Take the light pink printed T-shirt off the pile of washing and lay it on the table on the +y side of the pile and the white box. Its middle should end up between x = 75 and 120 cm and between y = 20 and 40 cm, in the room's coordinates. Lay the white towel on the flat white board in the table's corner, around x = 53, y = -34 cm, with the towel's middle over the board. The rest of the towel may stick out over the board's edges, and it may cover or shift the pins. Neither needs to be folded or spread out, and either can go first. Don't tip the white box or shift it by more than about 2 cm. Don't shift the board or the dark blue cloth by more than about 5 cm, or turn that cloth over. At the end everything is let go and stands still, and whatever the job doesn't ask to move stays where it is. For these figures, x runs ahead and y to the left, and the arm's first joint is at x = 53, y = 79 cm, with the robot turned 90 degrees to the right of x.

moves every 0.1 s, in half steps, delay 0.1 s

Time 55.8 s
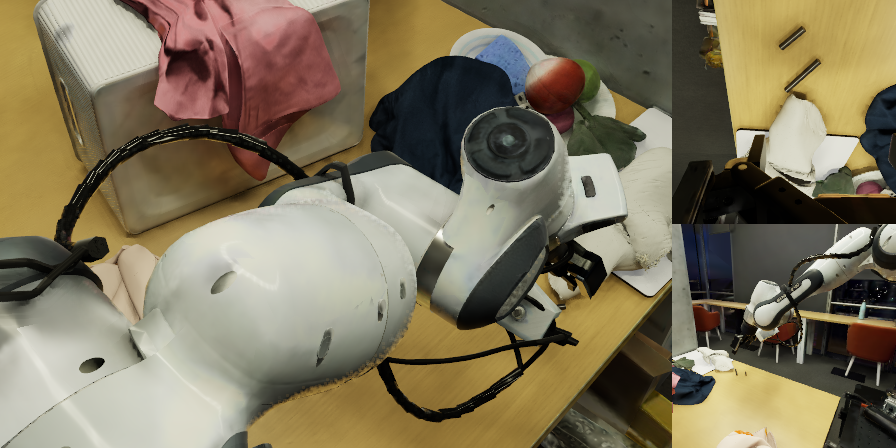C550 R557707409527589536421499562089e469607304

R506502506
R507502503
R507502503
R507502503
R505502504
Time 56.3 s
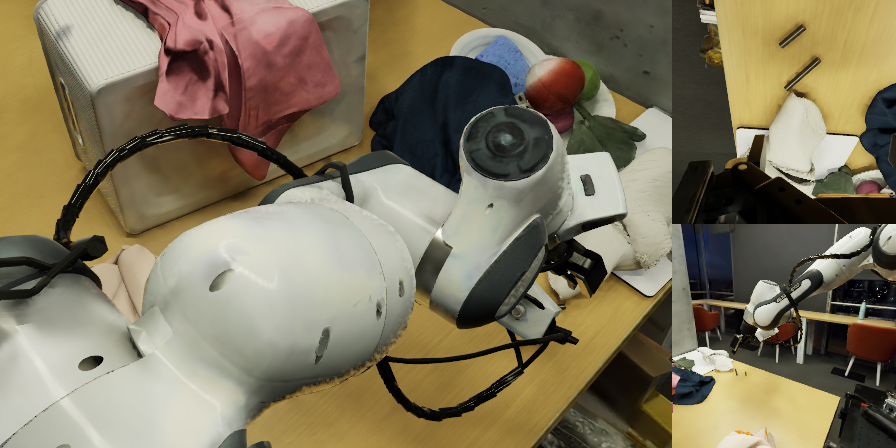C550 R558707409527589536421499562089e469607304

R502504503
R502504503
hold
hold
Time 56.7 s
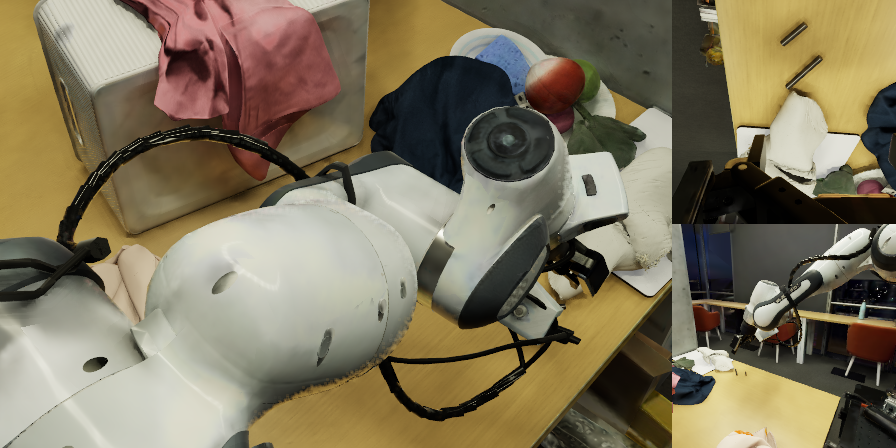C550 R558707409528589536421499562089e469608304

hold
hold
hold
hold
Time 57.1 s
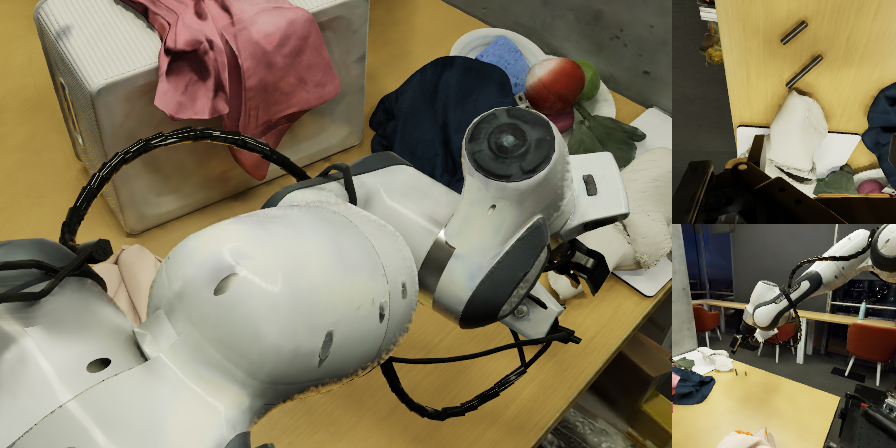C550 R559707409528589536421499562089e469608304

hold
hold
hold
hold
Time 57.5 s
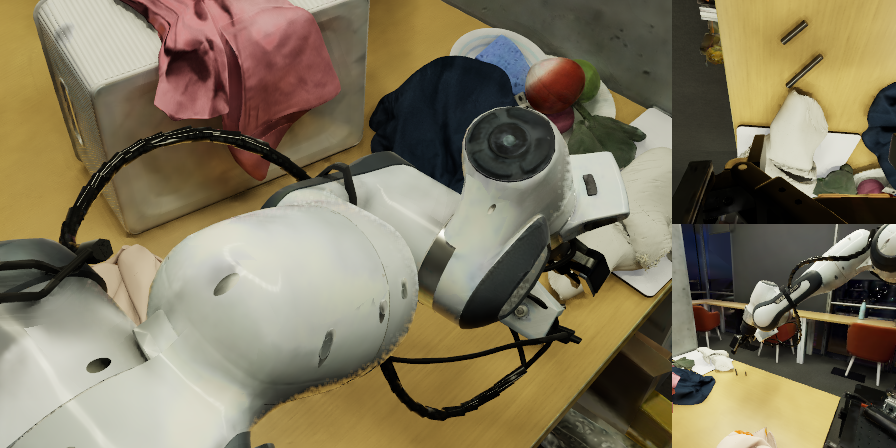C550 R559707409528589536421499562089e469608304

hold
hold
hold
hold
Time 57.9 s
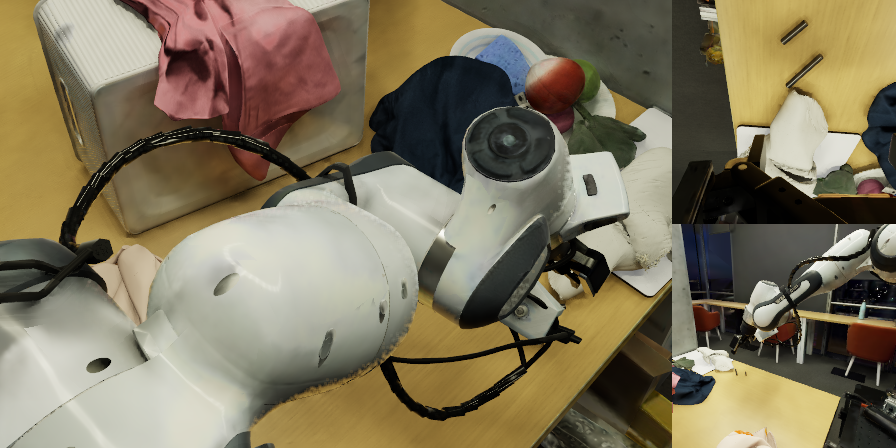C550 R559707409528589536421499562089e469608304

hold
hold
hold
hold
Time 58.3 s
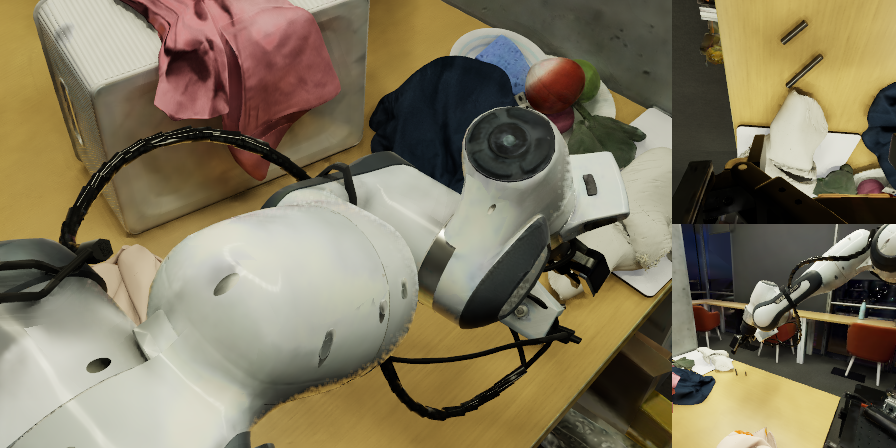C550 R559707409528589536421499562089e469608304

done
